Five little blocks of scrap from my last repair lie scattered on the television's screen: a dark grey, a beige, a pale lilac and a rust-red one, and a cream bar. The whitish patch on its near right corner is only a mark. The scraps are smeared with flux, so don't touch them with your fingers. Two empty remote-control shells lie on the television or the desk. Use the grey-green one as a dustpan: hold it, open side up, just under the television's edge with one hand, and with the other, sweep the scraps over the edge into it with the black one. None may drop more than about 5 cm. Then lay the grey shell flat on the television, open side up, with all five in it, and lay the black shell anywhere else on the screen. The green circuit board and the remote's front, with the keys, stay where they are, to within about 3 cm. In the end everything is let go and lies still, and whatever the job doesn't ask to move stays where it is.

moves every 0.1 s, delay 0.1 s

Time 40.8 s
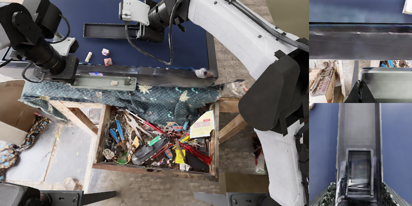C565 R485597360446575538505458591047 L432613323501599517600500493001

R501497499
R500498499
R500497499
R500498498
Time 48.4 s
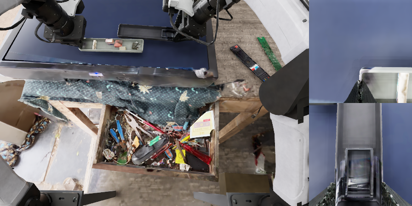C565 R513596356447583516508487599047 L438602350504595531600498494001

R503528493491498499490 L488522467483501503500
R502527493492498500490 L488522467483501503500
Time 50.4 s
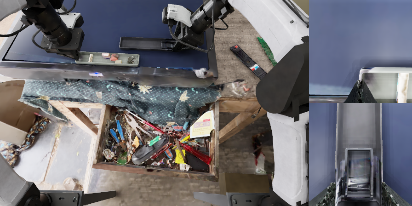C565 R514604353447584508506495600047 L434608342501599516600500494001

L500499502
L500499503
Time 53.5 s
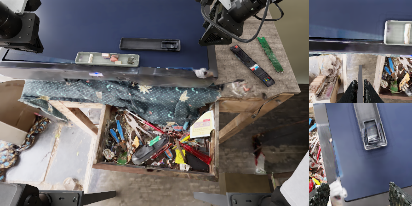C565 R530582340449585516531500595064 L422584328499596527600502496010

R503496503503504499500 L499503490496502499500
R503496503504503499500 L499503491496502499500
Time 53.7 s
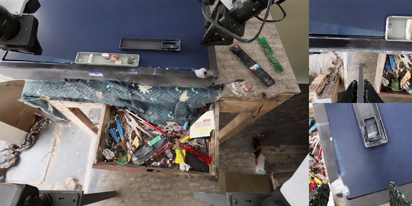C565 R531582339450585516533501595064 L421584327499597526600502496010

R502494504504502499500 L499502492497501499500
R502494504505502499500 L499501492497501499500
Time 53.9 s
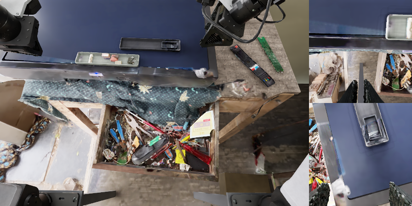C565 R531583339450585516534502594064 L421585326499597525600502495010

R502492504505501499500 L500500493497501499500
R501492503505501499500 L500500494
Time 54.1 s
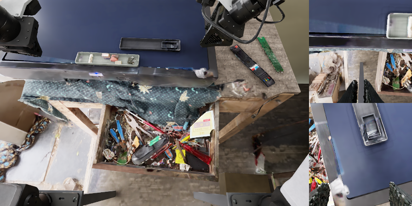C565 R531583340451585517535501594064 L421585326499597524600502495010

R500493502504500500500 L501499496
R500497501 L501498499
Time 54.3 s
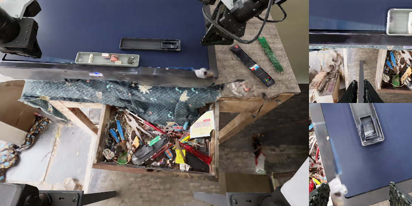C565 R532582340451585519535499594064 L421585325500597523600502494010

hold
R499502500 L500498501
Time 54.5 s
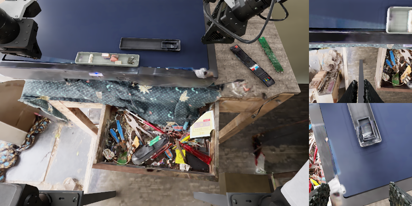C565 R532581340451585521535497594064 L421586324500598522600501494010

R499502500 L500498502
L500498502
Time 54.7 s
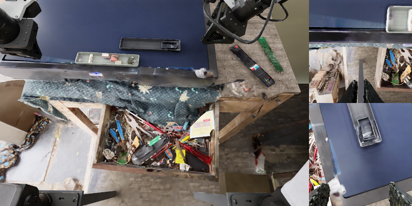C565 R532581340451585521535497594064 L421585324500598522600501494010

L500498502
L500498502
L500498502
L500498502
L500498502
L500498502
L500498502
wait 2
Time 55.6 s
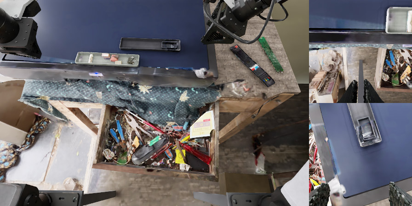C565 R532581340451585521535497594064 L421585324500597522600501494010

hold
hold
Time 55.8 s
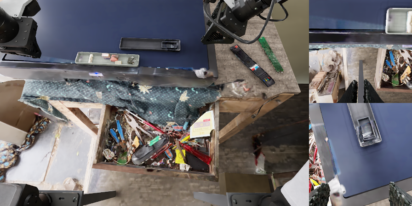C565 R532581340451585521535497594064 L421585325500597523600501494010

hold
hold
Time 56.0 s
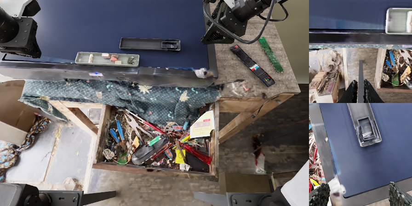C565 R532581340451585521535497594064 L421585325500597523600501494010

hold
hold
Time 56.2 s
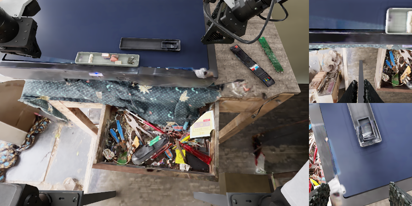C565 R532581340451585521535497594064 L421585325500597523600501494010

hold
hold
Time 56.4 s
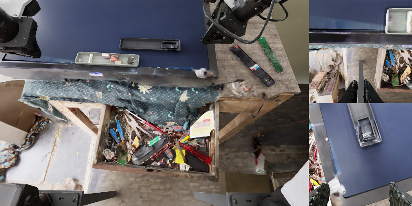C565 R532581340451585521535497594064 L421585325500597523600501494010

hold
hold
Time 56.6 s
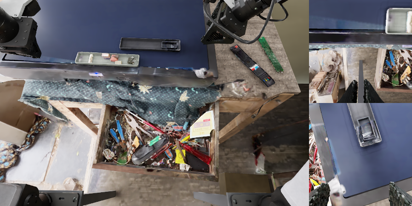C565 R532581340451585521535497594064 L421585325500597523600501494010

hold
hold
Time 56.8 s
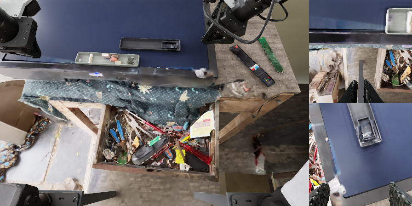C565 R532581340451585521535497594064 L421585325500597523600501494010

done
